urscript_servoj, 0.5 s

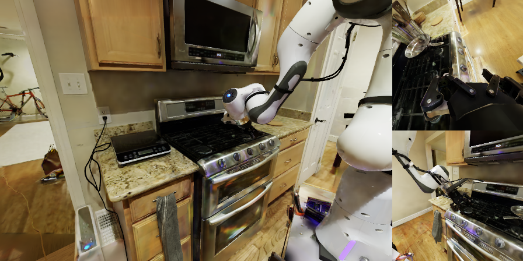R joints -31 3 7 -140 -74 133 -24, 417 -333 151, -7 -76 -65, -86 37 -35, 84. Camera 151 541 450, 56 -76 -32, -80 -60 1
servoj([-0.5394, 0.0470, 0.1206, -2.4371, -1.2845, 2.3135, -0.4236])
rq_move(0)

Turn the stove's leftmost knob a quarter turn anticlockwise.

servoj([-0.8957, 0.1518, 0.4555, -2.4806, -1.9017, 2.5374, -0.4951])
